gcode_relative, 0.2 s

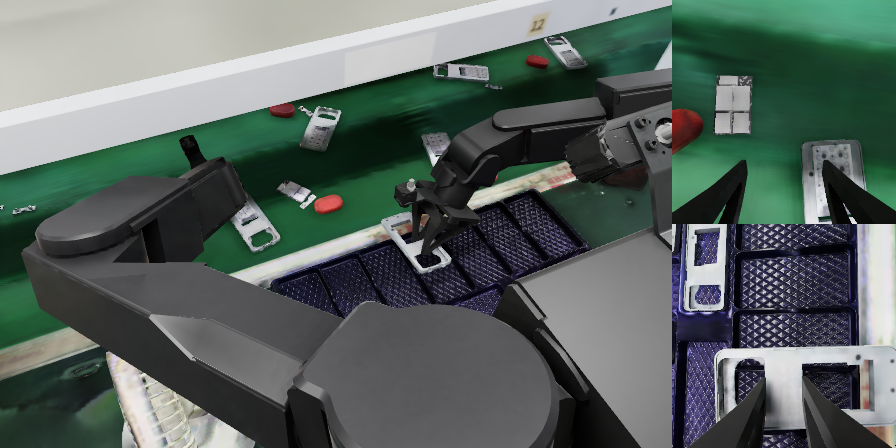R 351 -40 92, -13 47 -87, 99 4 -13, 26. L 611 257 57, 58 3 -81, 14 -99 6, 56. Camera -59 288 747, 59 -25 -77, -39 -92 0

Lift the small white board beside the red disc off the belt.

T1 G91 G1 X25.2 Y-13.8 Z-2.1 A-0.3 B-0.5 C0.2 S21.0
T2 G91 G1 X3.3 Y5.2 Z0.7 A0.3 B0.7 C-0.3 S58.5
